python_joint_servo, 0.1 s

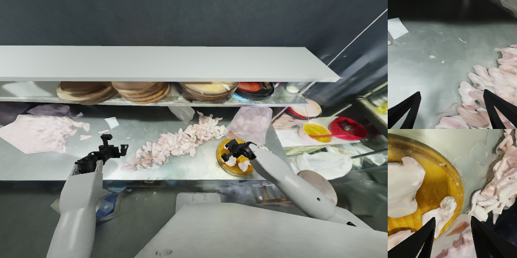R joints 2 -44 31 116 61 -3 64, 440 -181 117, 39 17 -91, 70 58 41, 50. L joints -29 26 29 -113 21 48 19, 420 523 182, 71 1 -71, 1 -100 -1, 89. Torso joints -73. Base. Head 0 58. Camera 161 62 822, 52 0 -85, 1 -100 1
right.servo_j([0.031, -0.774, 0.547, 2.026, 1.066, -0.056, 1.111])
right.gripper.move(0.050)
left.servo_j([-0.510, 0.452, 0.499, -1.967, 0.360, 0.832, 0.334])
left.gripper.move(0.089)
torso.move(-0.073)
base.move(0.000, 0.000, 0.000)
head.move(0.000, 1.018)

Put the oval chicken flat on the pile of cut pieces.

right.servo_j([-0.061, -0.762, 0.581, 1.974, 1.046, 0.041, 1.171])
right.gripper.move(0.038)
